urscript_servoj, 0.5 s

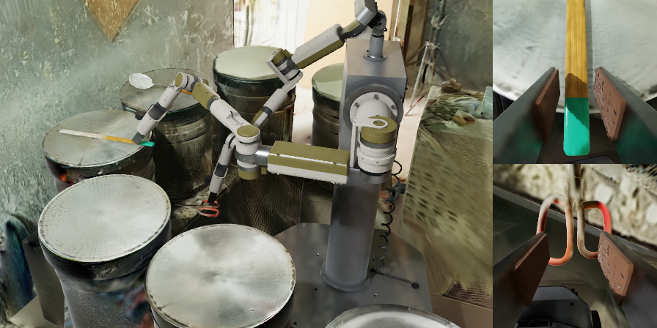R joints -41 73 -64 -139 -56 -114, 552 -222 522, 27 -1 -96, -4 -100 0, 44. L joints 3 101 -42 -61 63 -50, 757 -4 928, 57 -11 -81, -17 -98 1, 30. Camera 163 1613 1967, 11 -82 -56, -99 -13 0
servoj([-0.7175, 1.2825, -1.1127, -2.4223, -0.9711, -1.9933]) # right
rq_move(123) # right
servoj([0.0440, 1.7669, -0.7324, -1.0713, 1.1053, -0.8810]) # left
rq_move(164) # left

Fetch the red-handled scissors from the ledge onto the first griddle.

servoj([-0.7486, 1.3733, -0.9069, -2.3942, -0.8729, -2.0696]) # right
rq_move(133) # right
servoj([0.0261, 1.7588, -0.7529, -1.0831, 1.1192, -0.8861]) # left
rq_move(116) # left
